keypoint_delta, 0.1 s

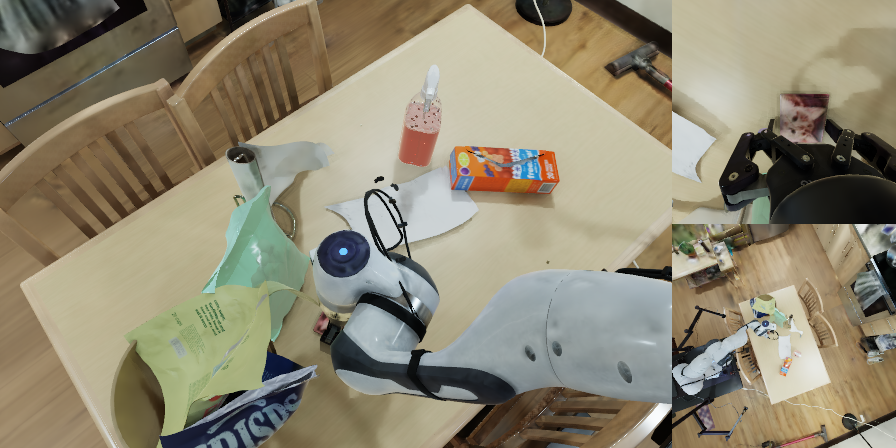R 13 914 253, 2 100 0, -44 1 -90, 88. Camera 918, 0 89 45, 100 0 0

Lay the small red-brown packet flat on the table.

R498511500496502499496499499
